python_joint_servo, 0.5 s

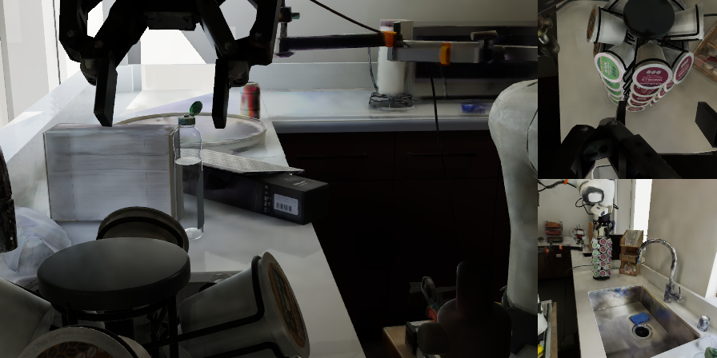R joints 2 -24 17 -127 40 117 104, 440 283 382, 11 55 -83, 98 -19 1, 66. Camera 437 719 463, -14 -95 -27, -99 14 0
arm.servo_j([0.027, -0.410, 0.301, -2.224, 0.706, 2.048, 1.813])
arm.gripper.move(0.066)

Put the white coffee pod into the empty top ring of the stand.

arm.servo_j([0.027, -0.405, 0.301, -2.220, 0.706, 2.049, 1.807])
